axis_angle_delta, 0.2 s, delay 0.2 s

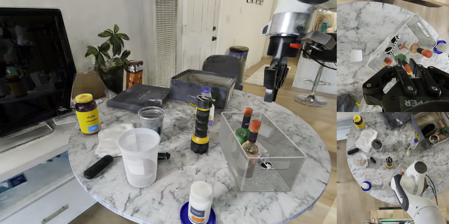R 363 37 226, -7 17 -98, -10 98 18, 26. Camera 148 597 444, 69 -57 -45, -63 -77 0

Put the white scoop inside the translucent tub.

position: 2.6 -5.2 4.7; rotation: 0.25 0.08 -0.96 22.9; gripper: 2.6
